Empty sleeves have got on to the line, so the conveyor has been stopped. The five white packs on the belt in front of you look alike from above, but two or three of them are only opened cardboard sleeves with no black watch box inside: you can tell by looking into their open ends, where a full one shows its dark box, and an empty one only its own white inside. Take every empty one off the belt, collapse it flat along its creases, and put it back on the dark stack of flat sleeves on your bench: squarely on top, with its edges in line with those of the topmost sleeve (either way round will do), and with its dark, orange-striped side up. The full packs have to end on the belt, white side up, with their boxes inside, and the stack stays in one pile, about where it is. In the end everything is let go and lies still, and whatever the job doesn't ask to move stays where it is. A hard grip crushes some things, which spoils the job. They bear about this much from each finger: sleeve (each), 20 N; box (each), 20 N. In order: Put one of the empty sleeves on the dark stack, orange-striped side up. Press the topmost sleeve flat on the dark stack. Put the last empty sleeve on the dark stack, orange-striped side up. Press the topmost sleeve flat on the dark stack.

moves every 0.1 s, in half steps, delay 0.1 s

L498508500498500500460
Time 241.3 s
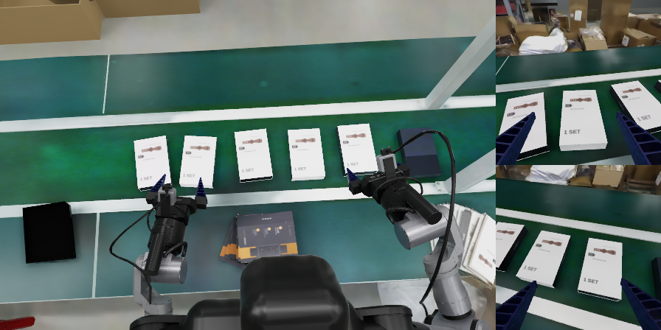C571 R581770348473556578595502532104e616745234 L449774339510527596599499490103e441766209

L496514500494500500460
L486550501482498503460
L478576503472498504460e454496527
L470608502460496503463e439494542
L466626502453498507478
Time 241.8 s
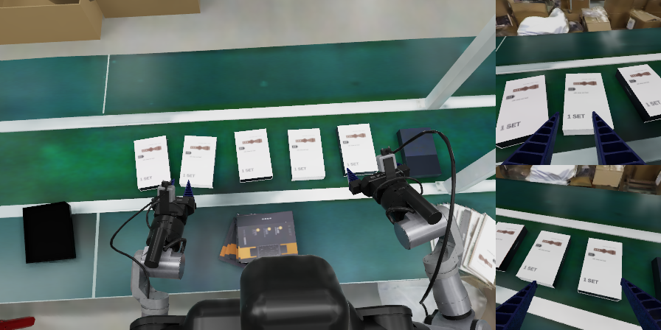C571 R581770348473556578595502532104e616745234 L446786339508542590600498492036e438766212

L470614502460498505493
L474594502468498504500
L484556501480498503500
L494526502490498501500e481494519
L500508502e481494509
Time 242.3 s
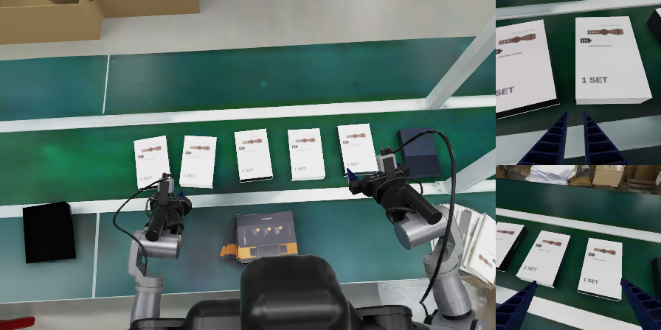C571 R581770348473556578595502532104e616745234 L439809339504566575600500495021e431766223

L500504500
hold
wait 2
L500506506
L499512512
L500526524
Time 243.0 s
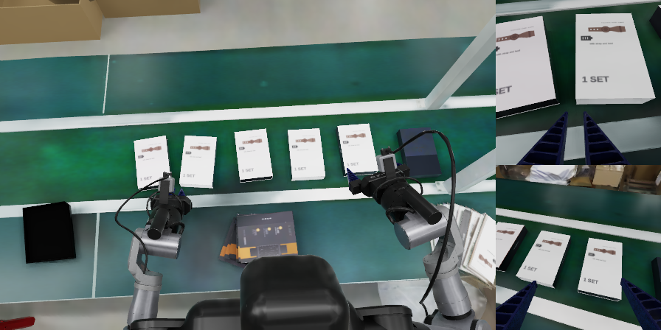C571 R581770348473556578595502532104e616745234 L439810340504567574600500495021e429766225

L504538536
L506536534
L504528528
L503518518e493496520
L503510508e489496511
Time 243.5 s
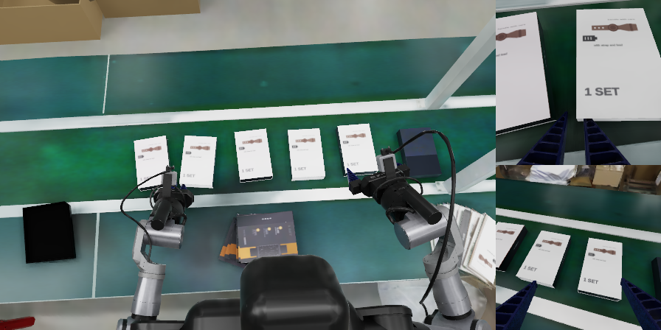C571 R581770348473556578595502532104e616745234 L440818347504567574600500495021e431766231

L500504504500500500484
L502502502500500500484
L502500502500500500493
hold
hold
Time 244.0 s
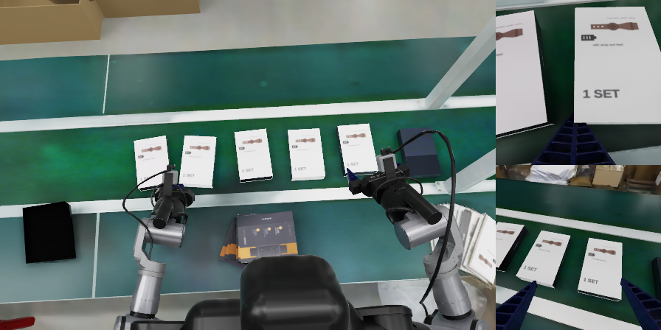C571 R581770348473556578595502532104e616745234 L440818348504567574600500495001e430766232

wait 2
R500500500500500500495 L500500500500500500496
R500500500500500500495
R496498500500500502492 L500490500
R494496500498500504492 L500478500500500500506
R478490499493504516492 L504454502500500496500
R464480500490506523492 L504438504500498494500
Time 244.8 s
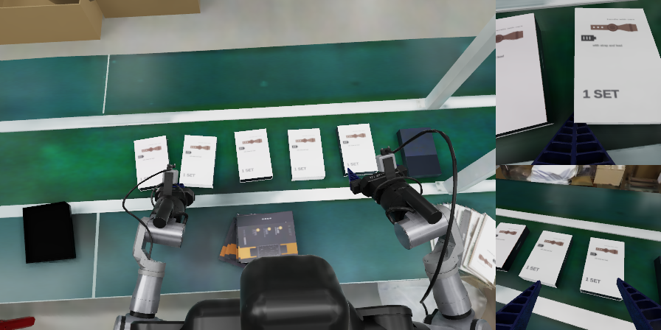C571 R579770347471557577595507531091e616746236 L440815348505568573600499495001e430766233

R444470502486506535492 L519436509501494482500
R430464503483508543492 L537442511502490470500
R423464507481510547492 L555448514501486456500
R419466507479508547492 L569452517500482446500
R415468508479508547492 L573452519500480442500
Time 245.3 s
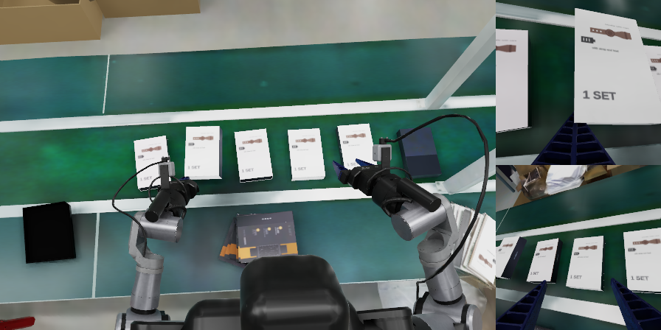C571 R561762348455555570586547519077e611749245 L451801350517565574595468506001e432766235

R413470510479508549492 L577452519500480440500e517504509
R409472510479508549492 L575452519500480440500e512502507
R409474512479510549492 L573452519502482442500
R405474514479508547492 L577452517500482440500
R405474518479508549492 L575454519500480438500e536508496
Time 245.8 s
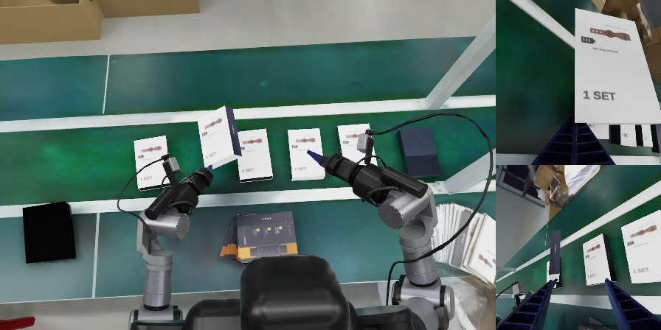C571 R540755350440546566562579501064e601754254 L469791354534552578566427520001e440768237

R400476521481510549492 L575454519500478438500e532506494
R398480521479510549492 L575458515498480440500
R396480521479508547492 L571462513498484444500
R400480523481508547492 L563466512500484448500
R415486518483506539492 L541478509498486464500e509502493
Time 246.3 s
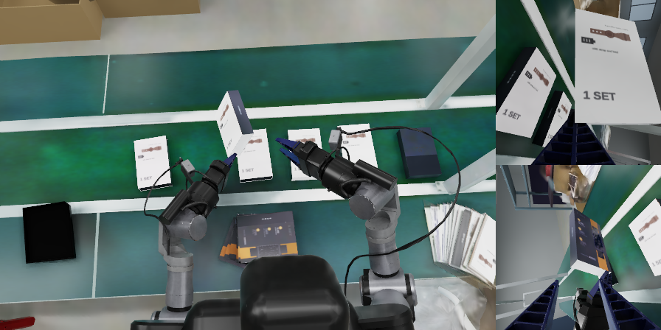C571 R513748356429527565517596479048e584761259 L490777360542529586509404528001e452770236

R429492517486504531492e473502508 L530488502499492478500e496500496
R457494511491504517492e507494509 L512494501501498490500
R478502505495500508492
R494500502500500502492
R498502502500500500492 Le482500501
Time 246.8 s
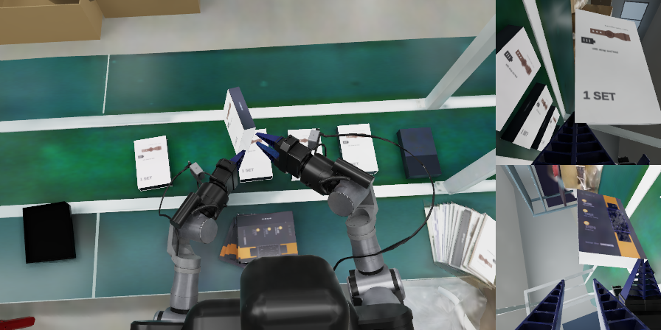C571 R503747359427521565502596472035e578762260 L494776360542525587498404528001e453770235

R498500500500500500492 Le482500501
R498498498500500500495
hold
hold
hold
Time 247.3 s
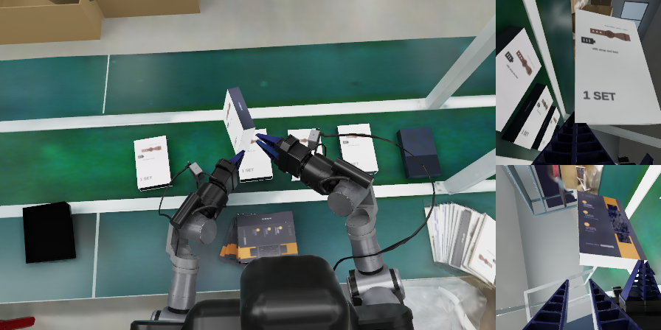C571 R503747359427521565502596472026e578762260 L493776360542525587498404528001e451770235

hold
hold
hold
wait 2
R498502506
R495506514
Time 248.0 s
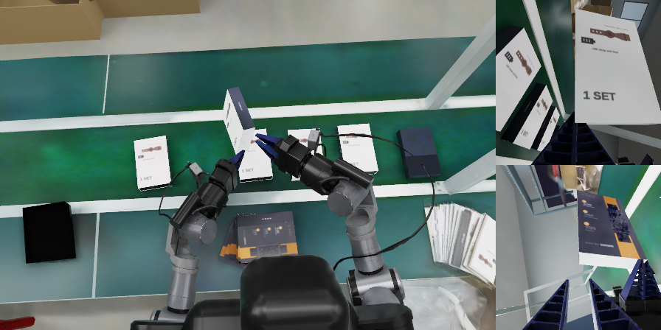C571 R503747359427521565502596472026e578762261 L493776360542525587498404528001e451770235

R488512531
R479516547e510480537
R475516542e512478537
R478516533
R483510519
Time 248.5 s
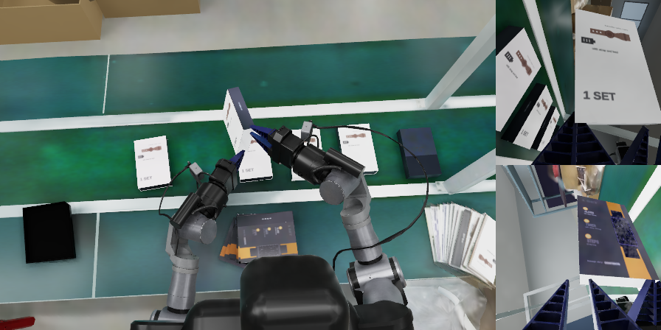C571 R498750367427521565502596472026e578759267 L493776360542525587498404528001e451770235

R491504511
R498502506500502502480e518492507
R500500504500502502480e524490508
R502502502500500498490
hold
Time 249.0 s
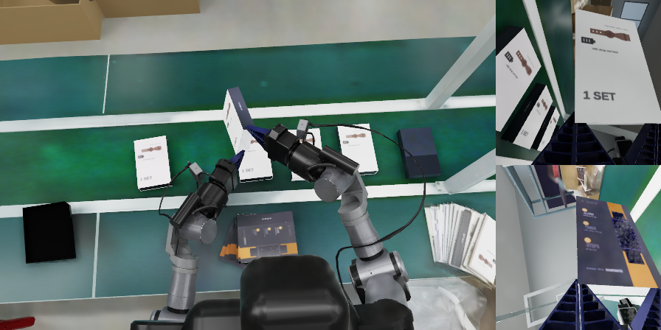C571 R496751368427520565501596472003e579757269 L493776360542525587498404528001e451770235

hold
R504500502
R504502502
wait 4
R500500500500500500496
R500498500
L500498498500500500525
L498498496500500500525e464496502
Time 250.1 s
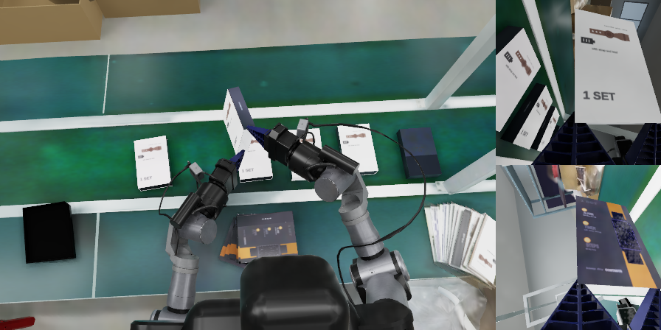C571 R496751369427521565502596472001e580757269 L493776360542525587498404528009e449770234

L490492477500500500516e447496484
R500500500500500500506e514494503 L481488459
R500500498e516492503 L471484450501502510500
R500500496502498498500 L461486449501504516500
R507500480510488497500 L448486464502506532500e425482487
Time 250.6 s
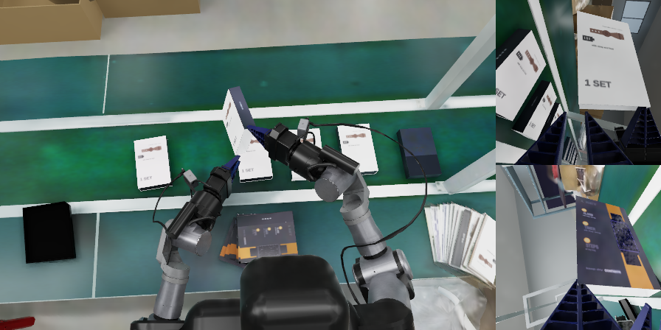C571 R497751369427521565502596472001e582756270 L489774352542527587503404528025e440769231

R518502469514480495500 L443492478501510546500e415474508
R537512452523472492500 L441488488504514556500
R546516435531462488500 L436486492504514560500
R555522430533458486500 L430488493504512564500
R555522428535456486500 L432486491506514565500
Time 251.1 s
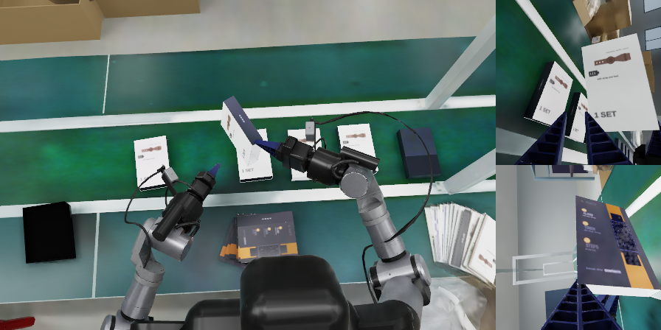C571 R504751353411513543515599501001e592754267 L471773347532546583553419525025e420761233

R553526425535454486500 L434488492504514562500
R553530425535454484500 L434490492502514562500
R549530427535456484500 L436490492504514562500
R547532427535454484500 L434492492504514562500
R545536425535454484500 L439494490502514560500
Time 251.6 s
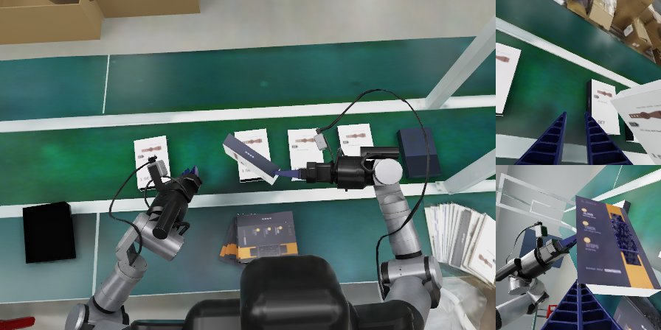C571 R515757334402515510518590539001e597750268 L454772345514556582588456515025e407751239

R543538425535454484500 L438492492502514560500
R539544422535454484500 L452492493501512548500e482478507
R537548422535454484500 L462494493502508536500e490486501
R535548426533456484500 L480496497501504520500
R531546430531460486500e532476498 L492500497499502510500
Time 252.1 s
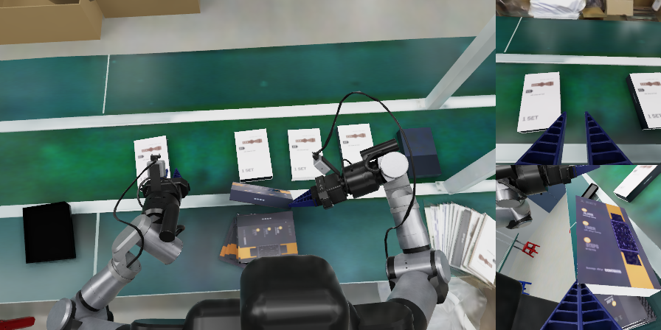C571 R525768313408530475503569573001e600746270 L441770343497557582600497506025e401743241

R522542437517472489500e535478490
R518542441503482490500
R512546441488490493500
R510550439478496495500
R508564442472500494500e511504481
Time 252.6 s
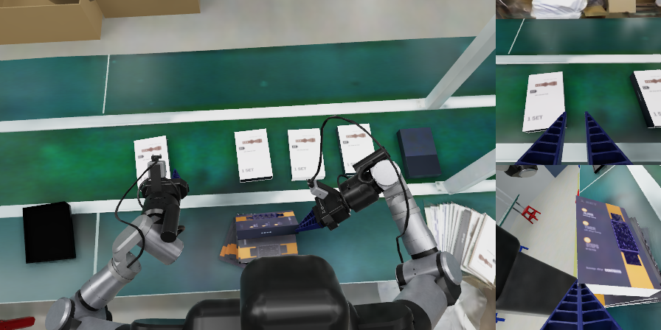C571 R529778298417538460491563577001e604745267 L441770343496558582600500506025e400743241

R507572448470502494500e505504488
R511576463470502492500
R506572472472502494500
R503556484478502497500
R505540492486502497500
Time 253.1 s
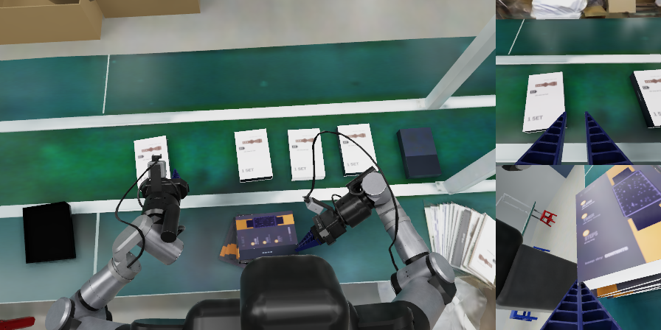C571 R530794287418530451493579561001e602748266 L441770343496557582600500505025e400743241

R504522500492502495500e499492512
R504510500496502496500e509488509
R506506502
R504506500
R504504502
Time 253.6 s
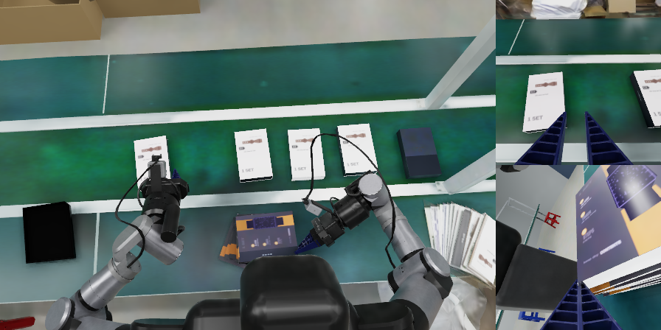C571 R530797287418528450493582557001e600748268 L441770343496557582600500505025e400743241

R504504502
R504502502
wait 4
R500504500
R500506498
R500508498
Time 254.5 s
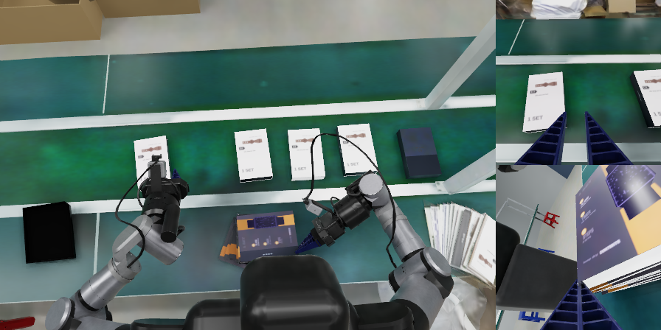C571 R531798287418529451494582557001e600748268 L441770343496557582600500505025e400743241

R498510496
R498508496500502500514
R498506498500502500510
R510500503498500500511
R519496511500500500506
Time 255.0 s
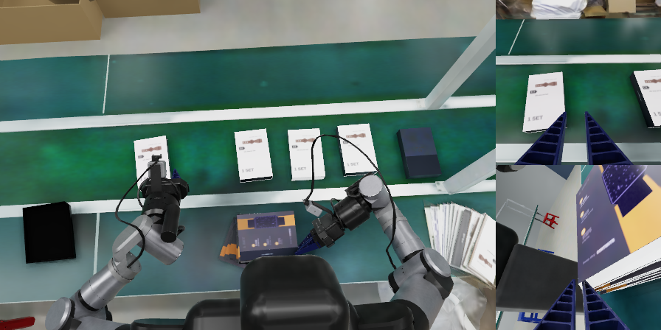C571 R531799286418529451495582557011e600748268 L441770343496557582600500505025e400743241

R529490520e507480520
R533484522e508476523
R521474513
R504462504502498498500
R482466505520494497500
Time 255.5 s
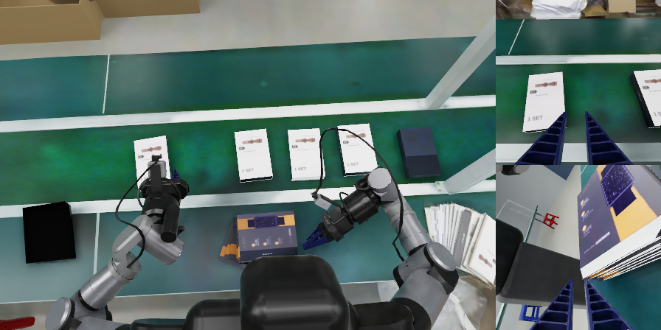C571 R536795290418529451495582557016e603744271 L441770343496557582600500505025e400743241

R465478508534490494500
R447490510549484491500
R435498516559482490500
R441496514553484492500
R451496509543486493500
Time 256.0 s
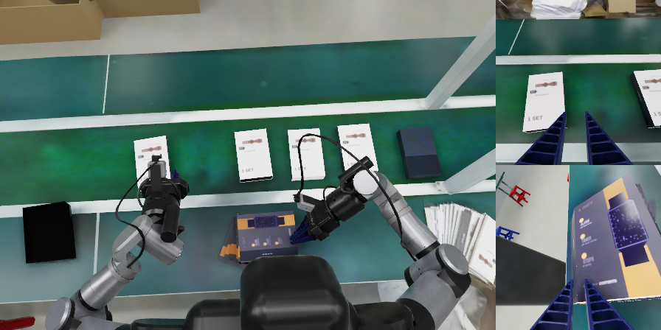C571 R525792294425553459494556583016e607740269 L441770343496557582600500505025e400743241

R474506504524490496500
R486512501510494499500
R494528504
R496536506
R500532504e482524493
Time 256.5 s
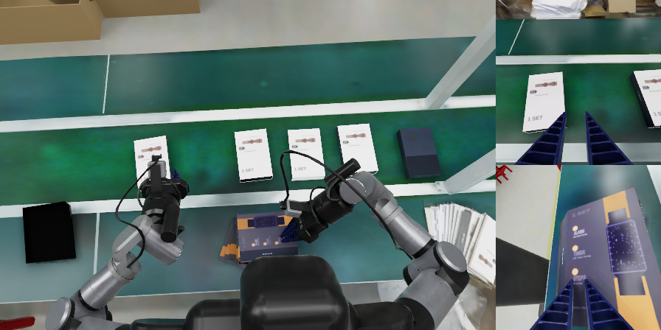C571 R520796296429561465491542590016e606741270 L441770343496557582600500505025e400743241

R500526502e484522493
R498512500
R500506500
hold
hold
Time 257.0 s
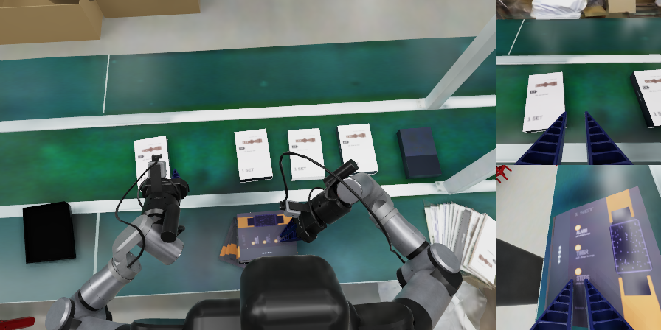C571 R520799297429561464491542590016e604743270 L441770343496557582600500505025e400743241

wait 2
R502492500
R504482502
R512456507500502500509
R517432513502506500509
R526444528506518496505
R530466536510528495500
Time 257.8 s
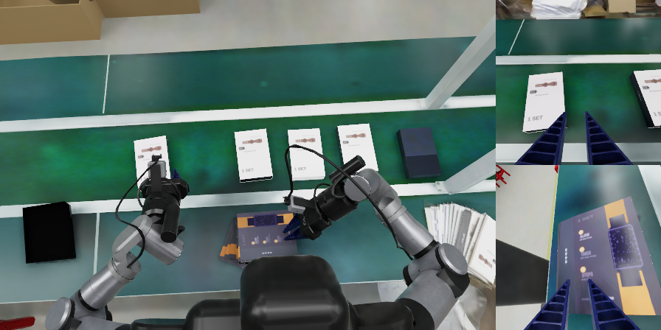C571 R523791299428562468496542591024e608740268 L441770343496557582600500505025e400743241

R539492547513544493500
R544502557515554491500e544490435
R548512557515558489500e539492432
R546512559515558489500
R548518557515558489500
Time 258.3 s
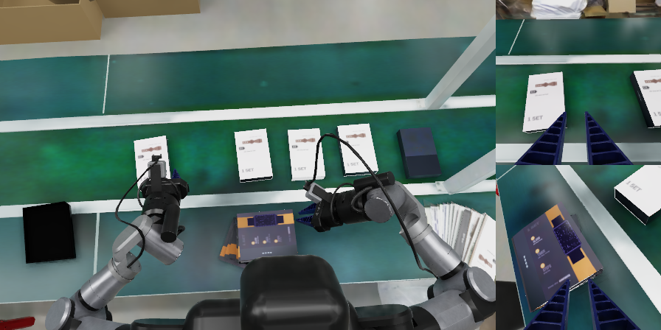C571 R534791314429570509541530586024e618737256 L441770343496557582600500505025e400743241

R546520557515560489500
R546526555513560489500
R542526557515556489500
R540532557515558489500
R540536555515558491500
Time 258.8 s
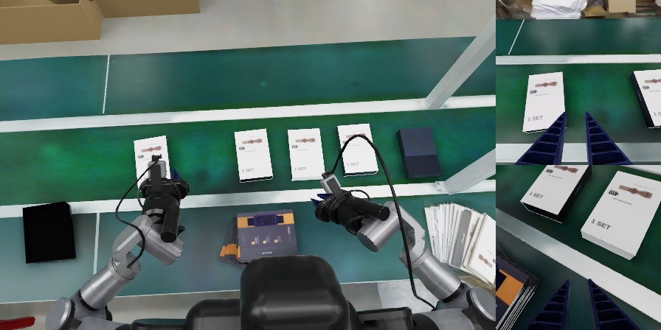C571 R549798331456573553584512553024e618742245 L441770343496557582600500505025e400743241

R539542551513556493500
R541546551511554491500
R531540538509542493500
R518530527506530496500
R511516517502516498500
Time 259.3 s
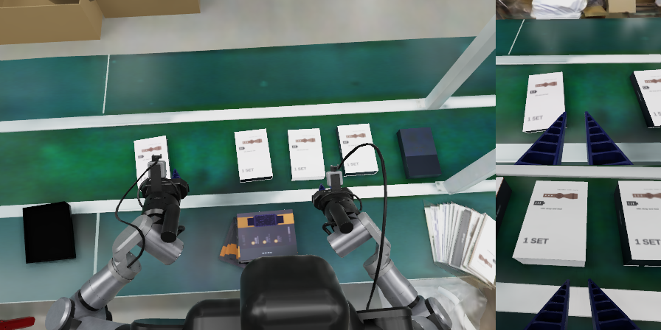C571 R559808344492567573599500511024e600759240 L441770343496557582600500505025e400743241

R502506506500506500500
hold
hold
hold
hold
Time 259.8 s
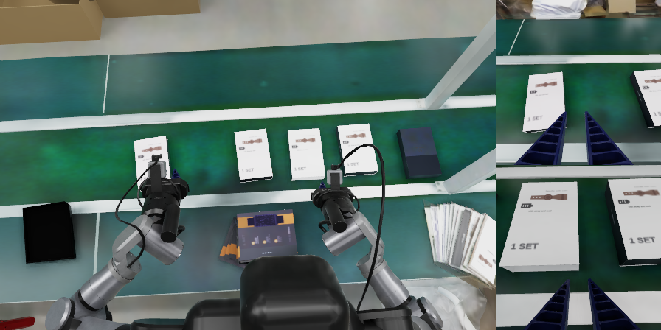C571 R560809346496567574600500506024e596761240 L441770343496557582600500505025e400743241

R500506506
R499510512
R498524526
R497536538
R498536534
R498528528
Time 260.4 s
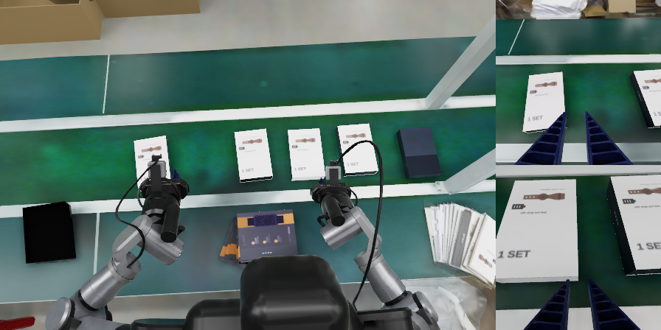C571 R560815351496567574600500505024e594762243 L441770343496557582600500505025e400743241

R497516518
R497508510
R498504504500500500481
R498502502500500500481
R496500502500500500491
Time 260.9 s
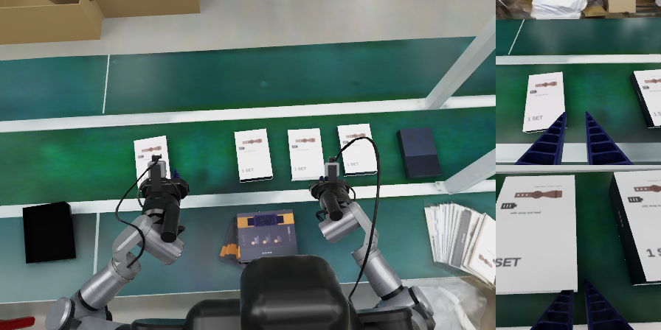C571 R560818354496567574600500505009e592762246 L441770343496557582600500505025e400743241

hold
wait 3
R500500500500500500496
R500498500
R500488500 L502498500500500498500
R500478500 L504498500498500496500
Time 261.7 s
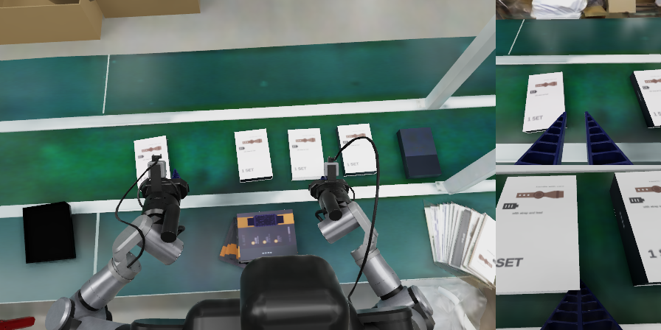C571 R560818354496567574600500505001e592762247 L441770343496557582600500505025e400743241

R498456502502500502500 L518490499497500484500
R496438504502502504506 L528480502496498474500
R480434507501504518500 L544470505495498460500
R465440510500508532500 L554464506493496451500
R453448511499514546500 L557464510494494447500
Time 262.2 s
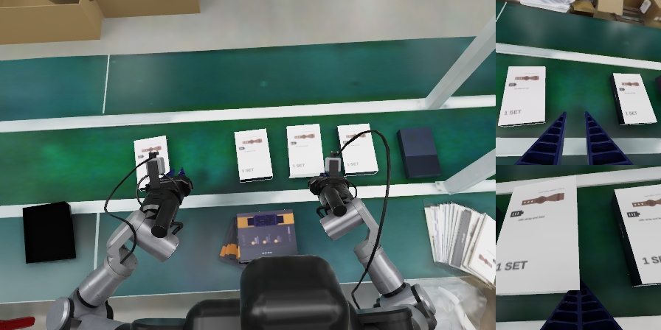C571 R556807354492568573600509502001e593761248 L448766343509561579597477507025e401743243

R437450512498516556500 L561464512492496445500
R431450513498516560500 L565466514492496445500
R433450514498518560500 L565466518492494447500
R433450514498518562500 L569470519492496445500
R433452512496516562500 L569470523492496445500e551538517
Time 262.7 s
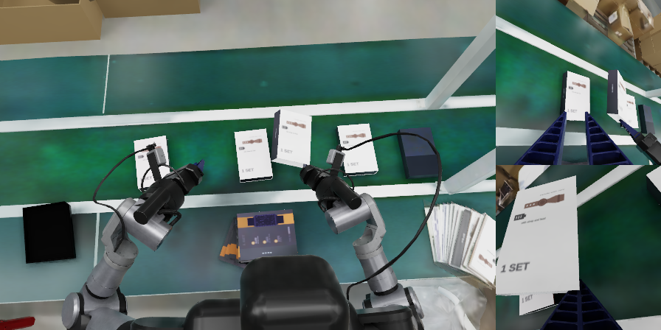C571 R539795357469560574581557488001e587764248 L465758345535556575575436513025e408748247

R435454512496518562500 L573474523490496445500e557540518
R435456510496518562500 L576474525492496445500
R433458508496518562500e479508487 L578476527492496445500
R437458510496518562500e483506489 L580480529490496445500
R439466506496514552500 L582482530490498447500
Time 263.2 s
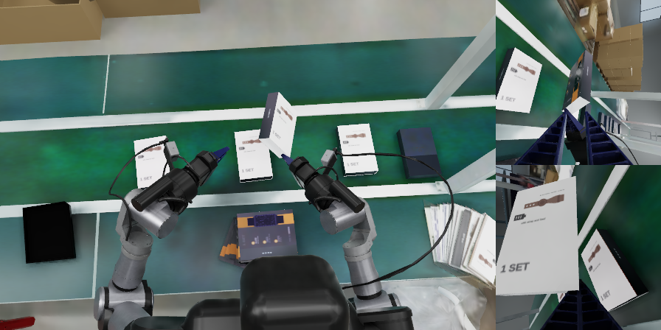C571 R520781360452536580529593475001e576767244 L487750352558537573532408522025e423758251

R445470506495514548500 L580484529490498447500
R464478504496510534500e488502495 L564488526491498457500
R480488503499506520500e514498501 L551494521494498470500
R492498501502502506500 L529494512497498482500
R496500500 L516498505497500490500e490496503
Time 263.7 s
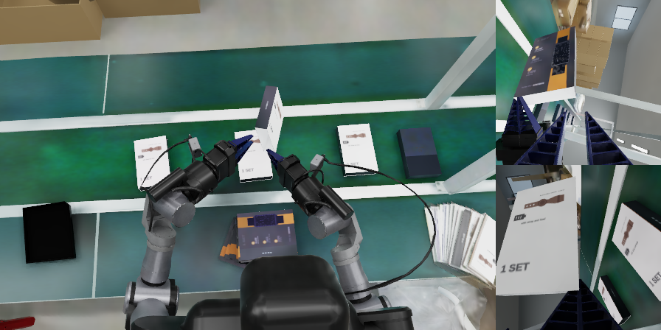C571 R511776361449525582501596472001e572768243 L501747358566521572501404528025e435763253

Re520496507 L504500502e482494503
Re520496507
hold
hold
hold
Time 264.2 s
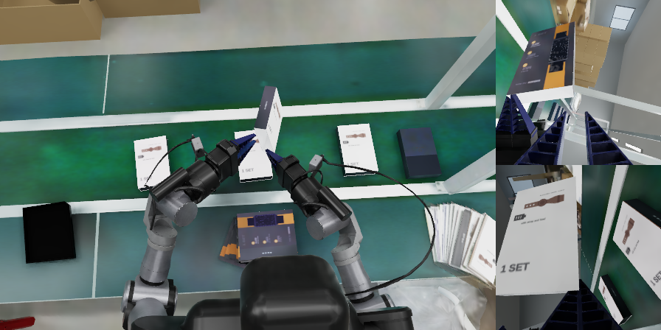C571 R511776361449525583502596472001e574768243 L502747358566520572499404528025e434762254

hold
hold
hold
hold
hold
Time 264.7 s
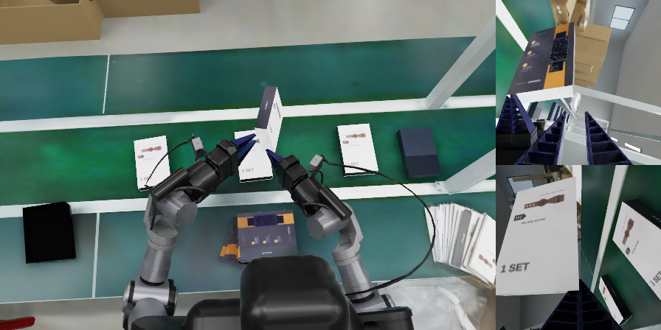C571 R511776361450525583501596472001e574768243 L502747358567520572499404528025e435762254

hold
L502502506
L501506512
L510512531
L515518547
L521516544e500482536
L522512534e496482530
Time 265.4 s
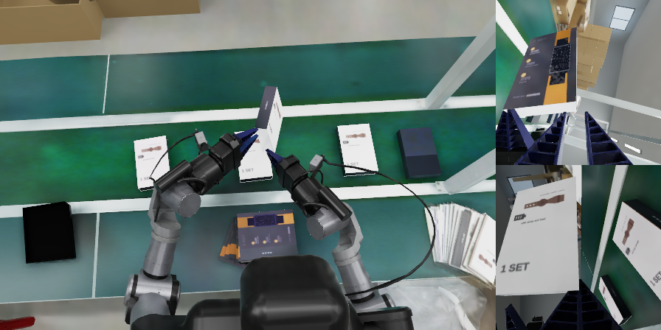C571 R511776361450525583501596472001e575768243 L505751366567520572498404529025e436761258

L515506519
L507502511
L502498506500500500480
L502498504500500498480
L502496502500500500491e488494503
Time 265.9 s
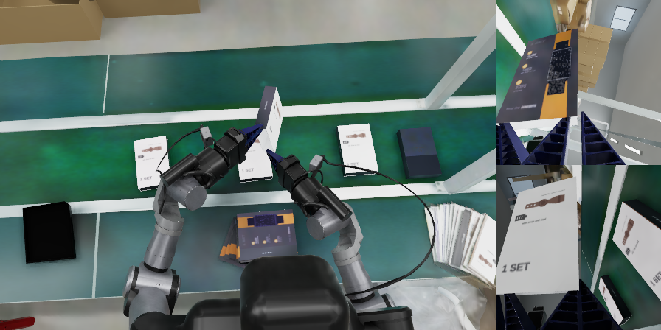C571 R511776361450525583501596472001e575768243 L507752369567520572498404529009e436759261

Le488494503
hold
hold
hold
hold
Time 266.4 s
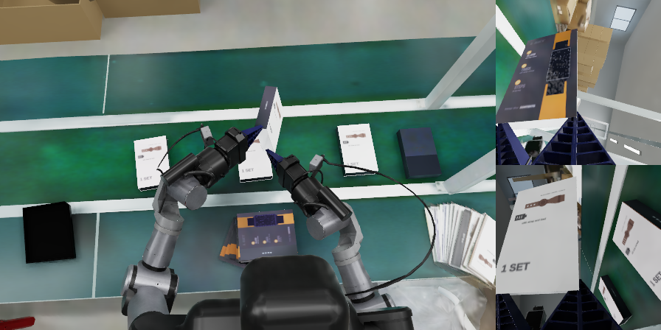C571 R511776361450525583502596472001e575768243 L507752369567521572498404529001e435758262

L500498500502500500496
hold
R500500498500500500525
R502498494500500500525e530494506
R514492477500500500516e543492491
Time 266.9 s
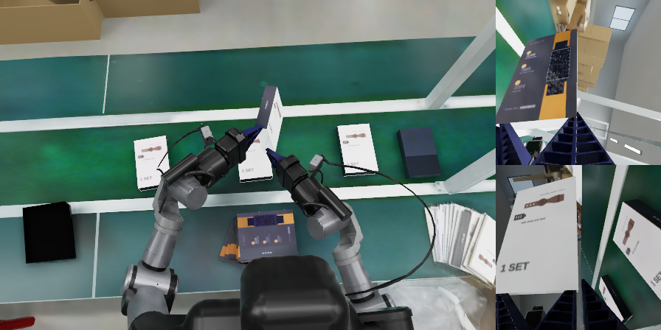C571 R511776361450525583501596472016e576768243 L507751369567520572498404529001e435758262

R523488461 L500500500500500500506e488494501
R535488454501498492500 L498500498e486494501
R547488453501496484500 L500500496500502500500
R556486470504494468500 L495500480508512503500
R559492486507490454500 L486502467516518507500
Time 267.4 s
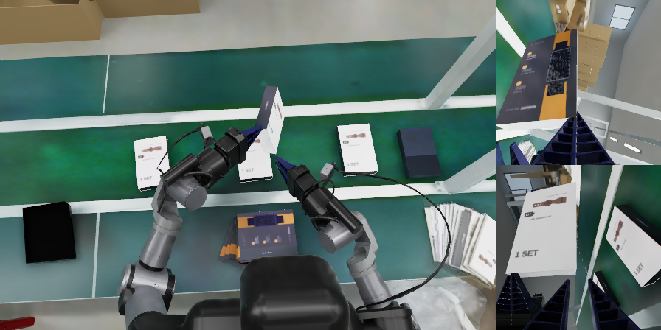C571 R519774352450529582511596472025e587765238 L507750368568519570499404527001e432757261

R566490496510488445500 L473512448523528514500
R570490499510488439500 L475514428529538518500
R570488499510486437500 L465522419533540520500
R568488501510486437500 L468522416535544520500
R570490501510486437500 L468528416533544520500
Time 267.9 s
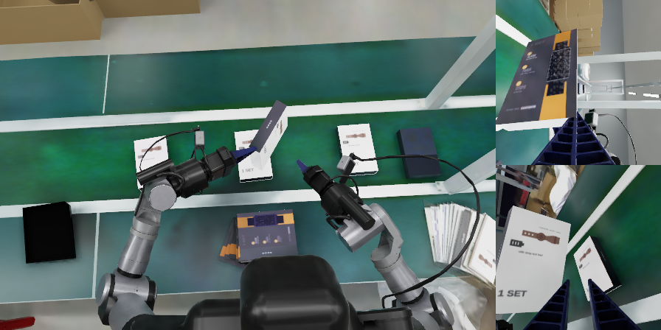C571 R537773350461547579560578483025e603756245 L502752350586513549517401496001e421755257

R566490498508486438500 L470528416535544520500
R568492499508486438500 L472534414535544520500
R566490498510486439500 L474534416535544520500
R566492496508488438500e525464518 L478540416535544522500
R562494496508488440500e521468515 L480540416535546522500
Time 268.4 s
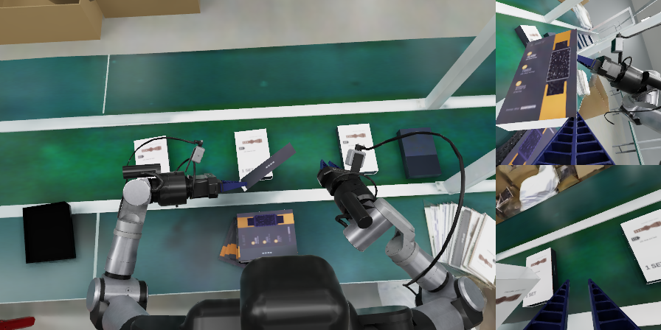C571 R555771350482557580594533497025e614744252 L496759327597519515524414454001e417753255

R548494497507488454500 L484544415535546522500
R538496497504490464500 L484546415535546522500
R524498500501496478500 L487546419529540520500
R510498501501498490500 L491544427525534516500
L494544433509524511500
